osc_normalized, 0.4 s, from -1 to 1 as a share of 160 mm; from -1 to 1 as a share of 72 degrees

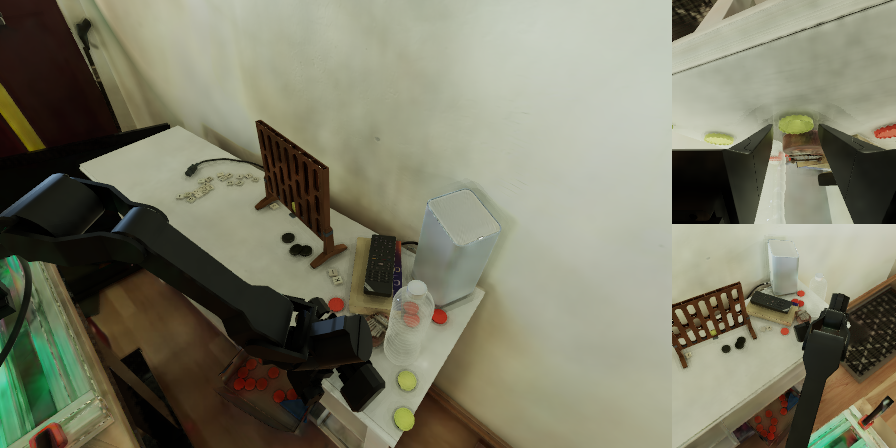R 407 -404 15, 62 -11 -78, 19 98 1, 41. Camera 188 -573 586, 51 52 -69, 71 -71 0

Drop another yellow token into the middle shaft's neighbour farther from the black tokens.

[0.017, -0.002, -0.004, 0.004, -0.002, 0.000, 0.41]
